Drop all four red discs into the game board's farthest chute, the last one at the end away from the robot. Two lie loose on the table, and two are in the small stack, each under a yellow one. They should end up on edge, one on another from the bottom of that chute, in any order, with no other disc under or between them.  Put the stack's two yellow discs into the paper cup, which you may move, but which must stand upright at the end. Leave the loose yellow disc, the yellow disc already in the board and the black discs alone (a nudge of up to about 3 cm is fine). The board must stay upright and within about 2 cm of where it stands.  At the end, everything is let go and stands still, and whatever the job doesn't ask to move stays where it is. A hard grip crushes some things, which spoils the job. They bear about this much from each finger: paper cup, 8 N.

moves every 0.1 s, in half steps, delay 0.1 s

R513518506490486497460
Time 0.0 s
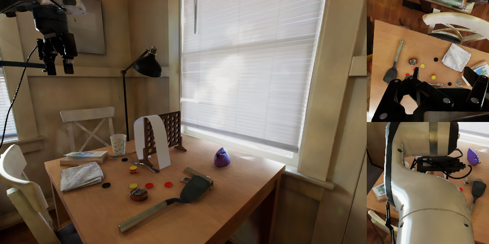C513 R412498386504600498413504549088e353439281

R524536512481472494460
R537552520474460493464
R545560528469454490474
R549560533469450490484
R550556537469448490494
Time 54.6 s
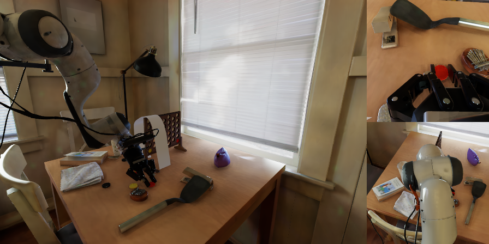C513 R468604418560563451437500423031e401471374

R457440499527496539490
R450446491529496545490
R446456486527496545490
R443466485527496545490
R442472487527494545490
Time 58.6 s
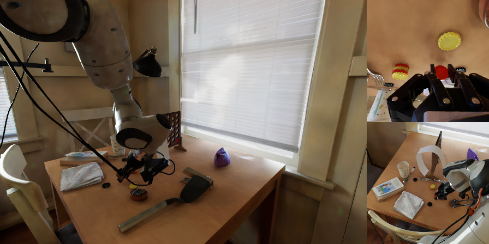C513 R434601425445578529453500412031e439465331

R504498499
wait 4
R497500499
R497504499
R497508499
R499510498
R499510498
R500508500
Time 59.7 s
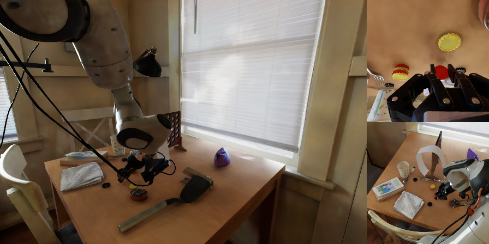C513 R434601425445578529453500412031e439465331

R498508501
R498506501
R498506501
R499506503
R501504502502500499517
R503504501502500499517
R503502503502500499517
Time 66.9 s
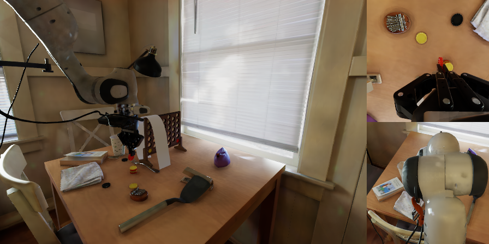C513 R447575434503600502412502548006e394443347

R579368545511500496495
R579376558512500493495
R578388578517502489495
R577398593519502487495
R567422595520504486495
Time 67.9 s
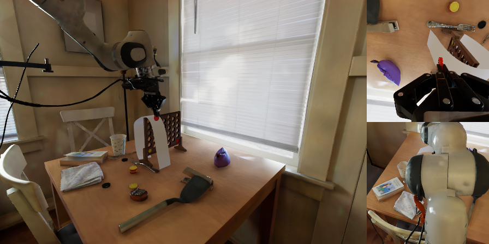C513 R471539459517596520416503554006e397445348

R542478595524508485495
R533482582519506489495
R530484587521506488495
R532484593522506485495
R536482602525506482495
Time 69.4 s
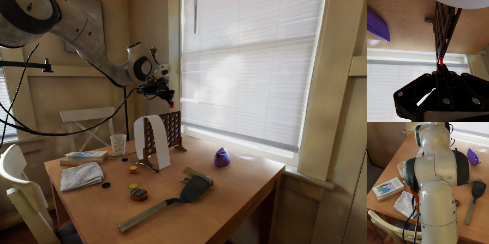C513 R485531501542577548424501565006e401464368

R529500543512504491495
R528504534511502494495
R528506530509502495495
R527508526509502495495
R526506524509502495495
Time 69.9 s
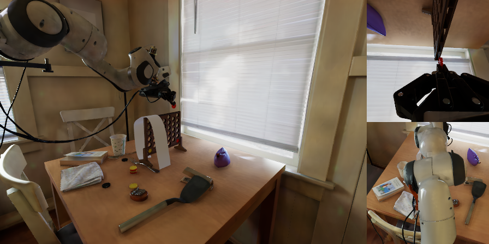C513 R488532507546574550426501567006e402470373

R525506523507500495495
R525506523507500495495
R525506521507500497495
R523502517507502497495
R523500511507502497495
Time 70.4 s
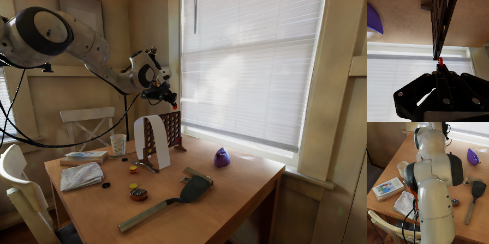C513 R489534510547572551426501567006e403475375

R522496507506500498495
R518494504
R518494502
R518494502
R517496500
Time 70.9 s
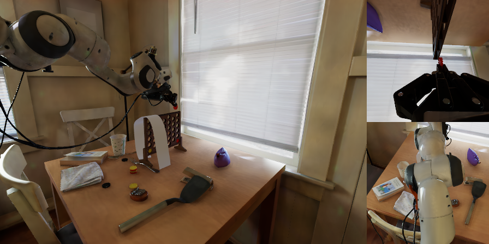C513 R490534511548571551426501567006e403476376

R511500500
R503502503
R495502504
R493500505
R494498502
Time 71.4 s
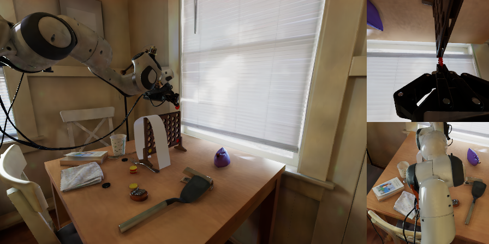C513 R492534511548570552426500568006e404477376

hold
hold
hold
hold
hold
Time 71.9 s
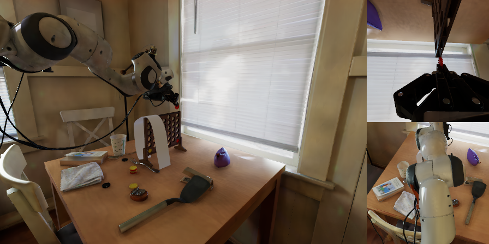C513 R492534512548570553426501567006e404477376

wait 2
R500504500
R500508500
R500510500
R500512500
R500512500
R500512500
R500512500
R501512502
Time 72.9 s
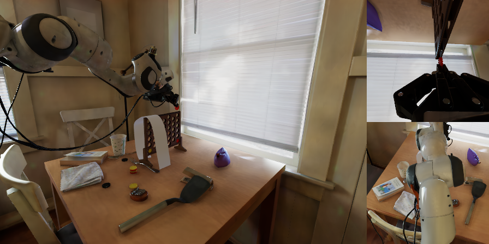C513 R492535512548570552426501567006e405478376

R501512502
R503512501
R503514501
R501514502
R501518502
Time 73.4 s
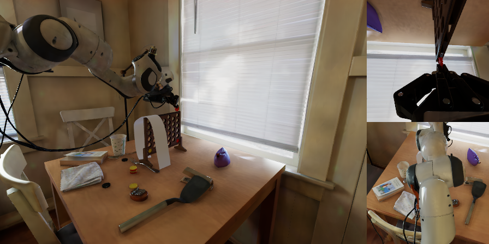C513 R492537512548571552426501567006e405478376

R501518502
R500516500
R500516500
R500516500
R500510500
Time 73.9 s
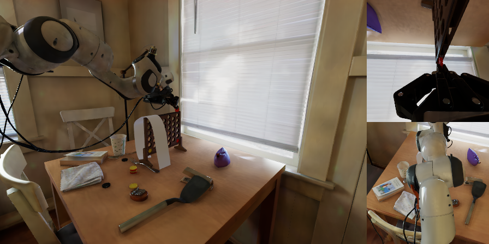C513 R492538512548571552425501567006e405479377

R500506500
hold
hold
hold
hold
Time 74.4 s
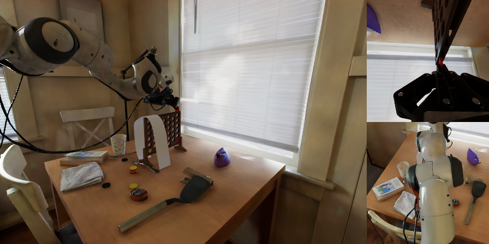C513 R492539512548570553425501567006e405479377

hold
hold
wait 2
R501500497501502502514
R499500498500502500513
R499498498500502500511
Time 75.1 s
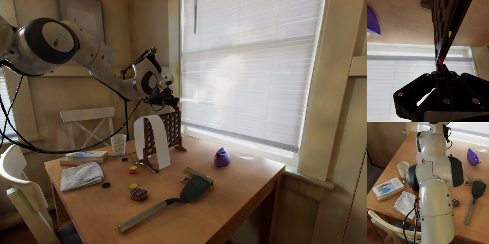C513 R492539512548570553426500567011e405480377

hold
hold
hold
hold
hold
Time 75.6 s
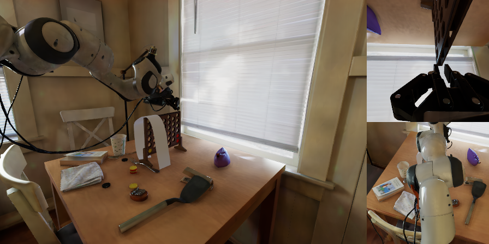C513 R492539512548570553426500567018e405479377

hold
hold
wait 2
R495472481500502504500
R486442463500506511500
R484450435498514524531
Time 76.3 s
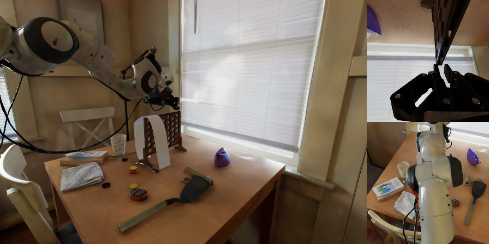C513 R492538512548570553427500568018e404478376

R482470413497522537531
R482500400496526546527
R481522398495528551518
R482536400496528553509
R483540404499528554500
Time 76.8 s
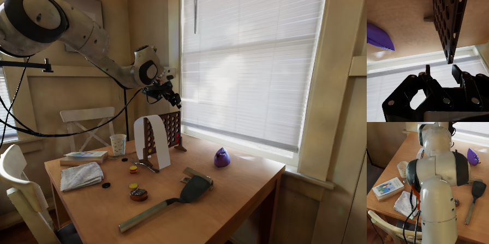C513 R493535497540580545440486579048e404467370

R482538406499526554500
R482534411501526553500
R482530413501526553500
R481526413501528553500
R479524416501528553500
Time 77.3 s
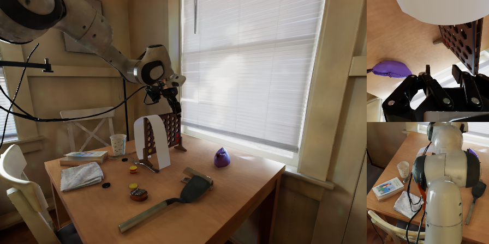C513 R494544480522590538463471588048e407461363

R480524418500528551500
R477524421502528551500
R476524424502528551500
R471526428502528552500
R470524430502528552500
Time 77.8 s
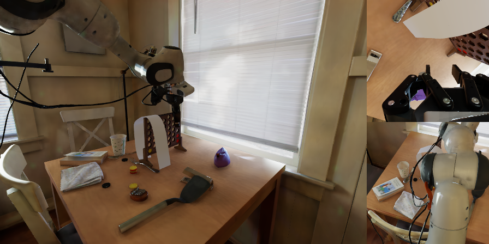C513 R493552463501594535492465593048e412458357

R466524436504528552500
R462524439504528550500
R456526444504528550500
R450526446504528550500
R442526453504528550500
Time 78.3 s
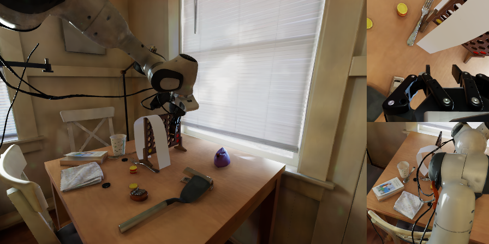C513 R488561450480591537521467592048e416457353

R435526458504530550500
R425528466504528550500
R417528473503528548500
R432516485503520537500
R430512494504520533500
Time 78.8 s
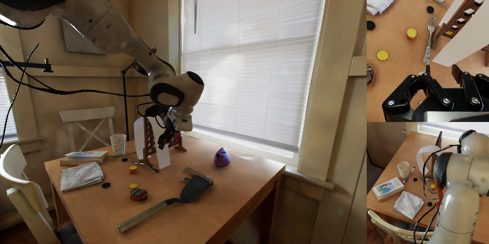C513 R477572441462582542546478586048e419457350

R423510501506520532500
R416512504506520534500
R412518505504520535500
R414522504504520533500
R415522506504520533500
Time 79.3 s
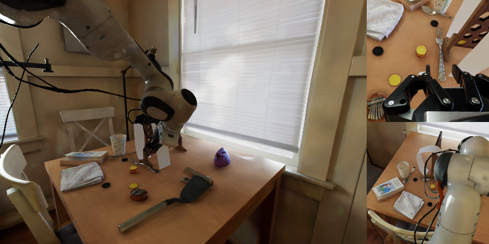C513 R462580439452574547560489579048e419456350

R421526510505520530500
R433526514505518526500
R449526517505516519500
R466522519506512515500
R481522522505508509500
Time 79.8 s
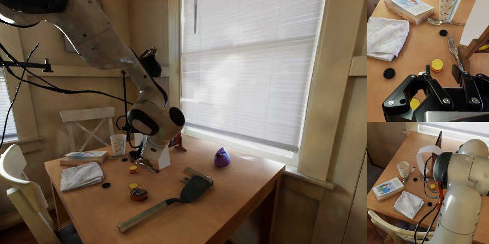C513 R447587438445565552569500572048e419457350

R491520527507506506500
R498518529508504504500
R500516530507502502500
R504514528508500499500
R505512530508500499500
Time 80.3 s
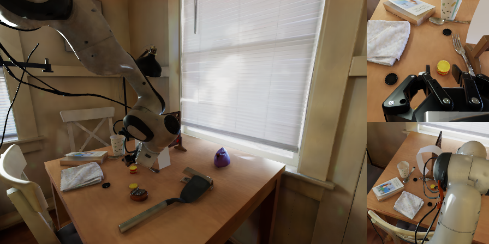C513 R443591438444564553571504570048e419458352

R506512532508500499500
R506514532509502501500
R508510533511500500500
R512504532510500498500
R514500531510500498500
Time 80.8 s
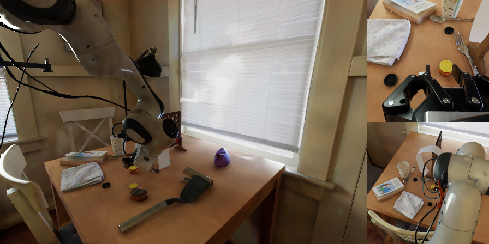C513 R441594439444564553571505570048e420460353

R516496530510500498500
R516496530510500498500
R516496530510500498500
R514498525508500499500
R511500517
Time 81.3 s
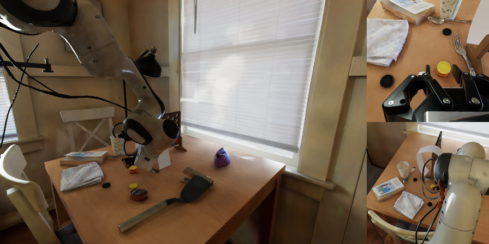C513 R442594441444563554571502570048e421461353

R505502509
hold
hold
R497496499
R497496499
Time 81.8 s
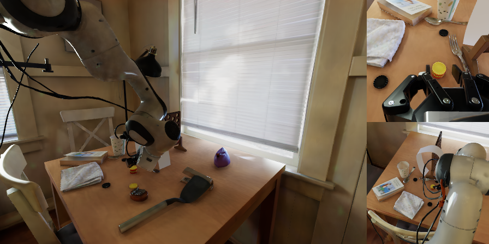C513 R443594443444562556571501570048e422462353

R497496497
R497496497
R497496497
R497496497
R497496497
R497496497
R491504505
R487508511
R484512514
R485518516
R488522515
R492524512
R495526510
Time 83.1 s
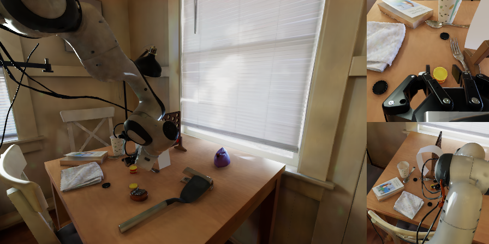C513 R440594445444561556571501571048e422462354

R498528511
R498530511
R500526511
R502522512
R504518511
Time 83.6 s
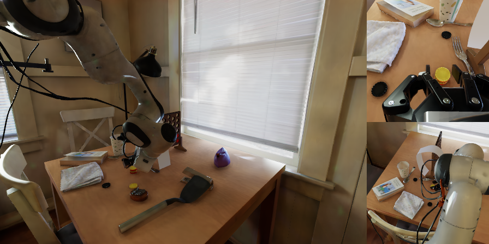C513 R439597445444561555571502570048e422463355

R506516511
R506516511
R505516509
R503514509
R502512506
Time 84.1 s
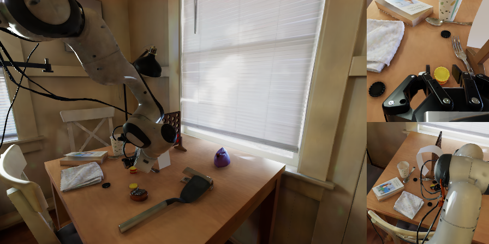C513 R439598446444562556571501570048e422464355

R501506504
hold
R503498497
R503498497
R500498496
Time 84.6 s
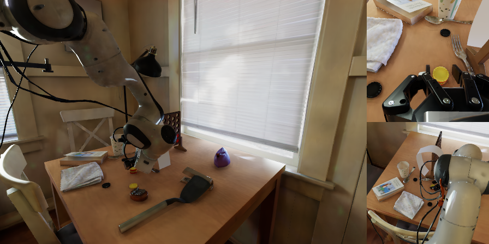C513 R440599447444562555571501570048e423466356

R499496496
R497496499
R497496499
R497496499
R497496499
R499496498
R499496498
R499496496
R499494496
R497494497
R497494497
R497494497
R497494497
R497496497
R497498497
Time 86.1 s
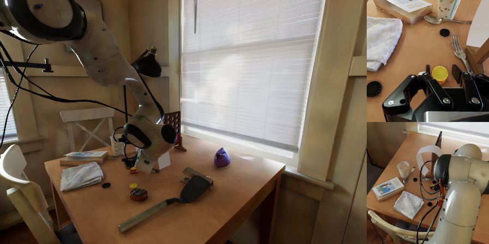C513 R440599447445562555571501570048e423465356

R499500496
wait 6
R500502500
hold
hold
hold
hold
R500502500498500501460
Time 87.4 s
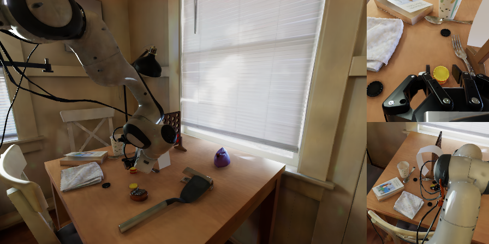C513 R440599446444562555571501570048e422465356

R500502500498500501460
R500502500498500501460
R500502500498500501465
R500502500498500501470
R500502500498500501470
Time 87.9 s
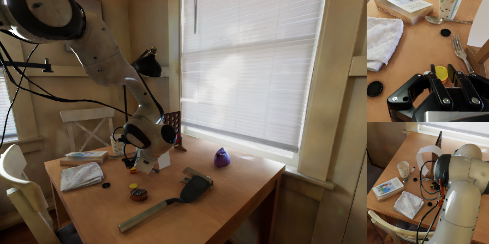C513 R439599446444562555571501570031e422465356

R500502500498500501470
hold
hold
hold
hold
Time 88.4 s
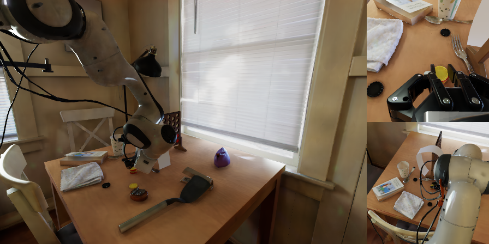C513 R439599446444562555571502570031e422464356

R495474504499500498490
R488446509496500495490
R468432523489500489490
R445428531482498481490
R435438533478498476490
R425450534475500473490
R425460532474500471490
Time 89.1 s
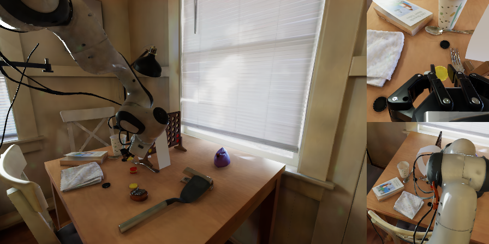C513 R433589453448569550571502570031e414458356

R428466531474502469490
R433468531474502469490
R436468534474502469490
R440468535474502471490
R446466544474502471490
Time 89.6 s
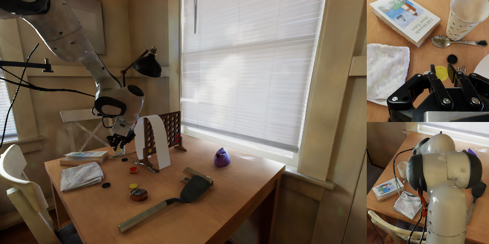C513 R418582461461585536571503571031e399452358

R449464553476502470490
R458464560479502472490
R464466571479502472490
R470468580477502472490
R478474583476502475490
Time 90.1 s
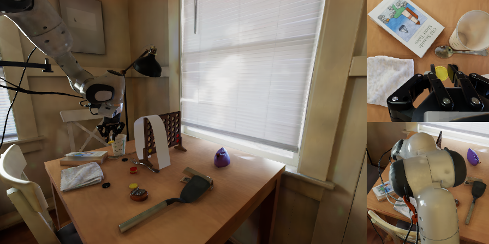C513 R407575469477595521571502570031e388451361

R494482594478500474490
R508492595479500478490
R518500594482500481490
R519506587486498484490
R518510570489498487490
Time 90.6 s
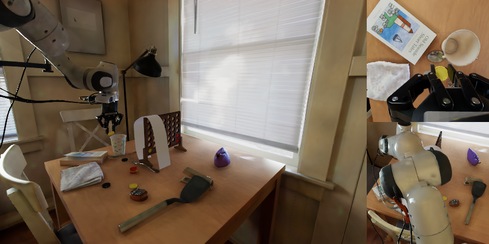C513 R404568481490599507572502569031e383458368

R512514562491498488490
R509518554492498490490
R505518549495498491490
R506518545495496493490
R505518541495496493490
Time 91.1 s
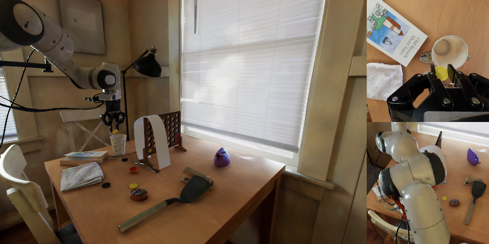C513 R406568489496600502573502568031e382467375

R504516539495496493490
R504516539495496493490
R502516535496496495490
R502514529
R500514523
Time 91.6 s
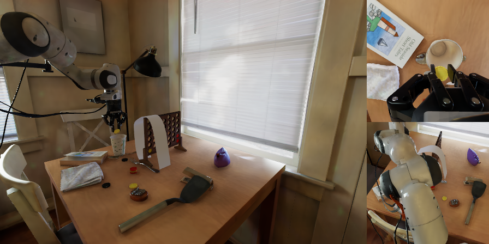C513 R407569492499600499573502569031e382473379

R501512519
R499510515
R500510513
R500510511
R501508508
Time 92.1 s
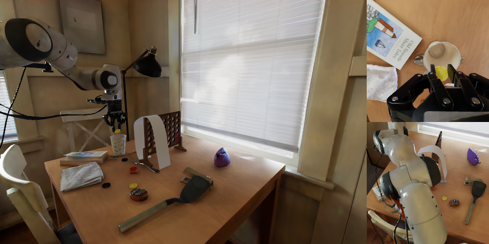C513 R407570494500600498572501569031e382476381

R501504504
hold
hold
R501498497
hold
